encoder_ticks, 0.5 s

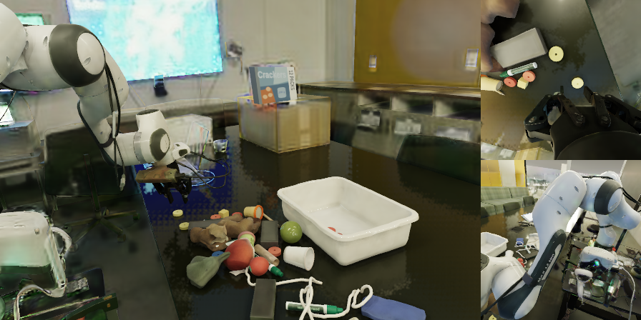R joints 55 57 -1 -84 -8 156 8, 447 624 69, 20 17 -97, -80 60 -5, 53. Camera 268 -431 528, 36 89 -30, 92 -39 -7
2674,2699,2042,1094,1957,3817,2145,53

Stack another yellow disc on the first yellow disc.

2537,2641,2160,1006,1909,3772,1825,53
